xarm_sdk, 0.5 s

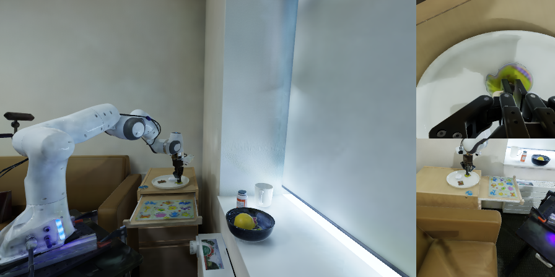R 784 161 25, 9 4 -99, -93 -35 -10, 11. Camera -204 -851 506, 79 60 -13, 61 -79 0
arm.set_servo_cartesian([784.4, 161.1, 24.6, -174.3, 0.0, -69.5])
arm.set_gripper_position(108)

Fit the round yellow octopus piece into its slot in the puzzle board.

arm.set_servo_cartesian([784.3, 161.7, 25.6, -174.2, 0.7, -69.5])
arm.set_gripper_position(4)
